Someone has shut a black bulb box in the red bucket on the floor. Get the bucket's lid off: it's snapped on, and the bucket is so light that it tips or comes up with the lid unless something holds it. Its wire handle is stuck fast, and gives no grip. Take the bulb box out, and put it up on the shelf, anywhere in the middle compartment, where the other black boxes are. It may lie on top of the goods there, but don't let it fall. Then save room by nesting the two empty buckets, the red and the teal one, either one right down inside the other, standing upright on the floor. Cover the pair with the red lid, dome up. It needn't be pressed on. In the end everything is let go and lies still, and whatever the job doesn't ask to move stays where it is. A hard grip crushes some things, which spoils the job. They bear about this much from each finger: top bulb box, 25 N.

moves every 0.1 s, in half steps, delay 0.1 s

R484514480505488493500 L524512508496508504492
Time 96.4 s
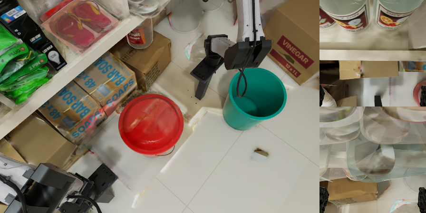C565 R528632446438555557568500574094 L378635303469590530567498574094

R466528458506476486500 L548522513491518505492
R464532455508474485500 L553522514491520508495
R469530455513478485493 L555512512494520514500
R476532462516482485493 L552512512494520517500
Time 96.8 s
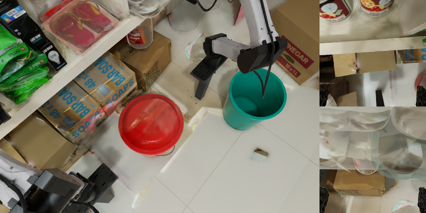C565 R523637438434559546554495584093 L385640305473592528574501568086

R479528468515484489495 L546514512494518514500
R483528472516486491495 L546518512494518514500
R481530474519486491500 L545522513494520514500
R480524475517486492500 L539518510495516513500
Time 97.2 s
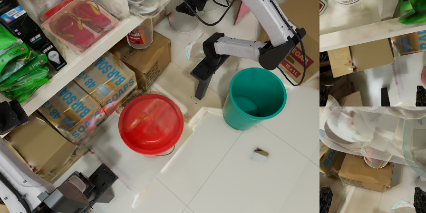C565 R518645429432564536537488592085 L394644307473592528582507556086

R478524474517488495500 L539518510497516514500
R477524478519490497500 L541518512498518515500
R477522478518490499500 L536518510498516513500
R473520476520492501492 L534516510498514513500
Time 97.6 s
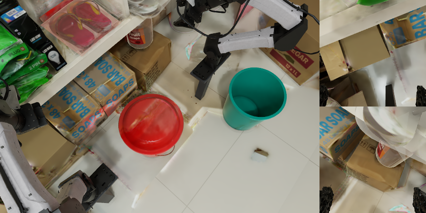C565 R515652420432568527519480596084 L402649309473592527588513546086

R469520472520492504492 L532518511499514514500
R465520467518490502495 L535522511498516513500
R465526465517494501500 L532520508501516513500
R462526459517496501500 L529516508501514513500
